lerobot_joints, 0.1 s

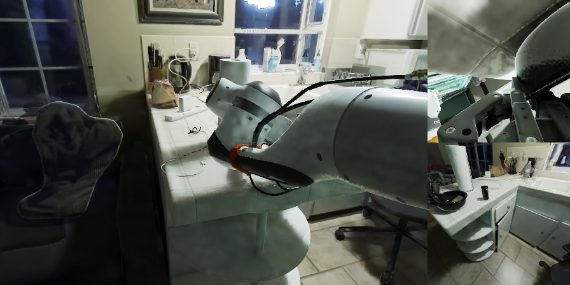R joints -109 -77 95 -103 24 85 137, 470 -76 359, -56 -61 -55, 40 -79 47, 12. Camera 307 582 660, 57 -73 -38, -79 -62 1
{"j1.pos": -109.2, "j2.pos": -77.3, "j3.pos": 95.1, "j4.pos": -103.2, "j5.pos": 23.5, "j6.pos": 84.8, "j7.pos": 136.8, "grip.pos": 14}

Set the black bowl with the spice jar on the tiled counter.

{"j1.pos": -109.9, "j2.pos": -78.1, "j3.pos": 95.7, "j4.pos": -101.9, "j5.pos": 22.9, "j6.pos": 86.1, "j7.pos": 136.2, "grip.pos": 0}
